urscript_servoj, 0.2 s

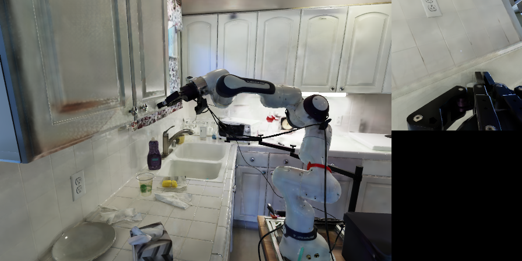R joints 55 -44 -51 -120 1 153 -11, 602 -56 710, 82 44 -37, -29 87 39, 3. Camera 374 864 826, 8 -97 -23, -100 -8 0
servoj([0.9592, -0.7624, -0.8856, -2.0891, 0.0148, 2.6730, -0.1874])
rq_move(247)

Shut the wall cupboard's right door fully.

servoj([0.8998, -0.8069, -0.8384, -2.1272, -0.0019, 2.6493, -0.1708])
rq_move(124)
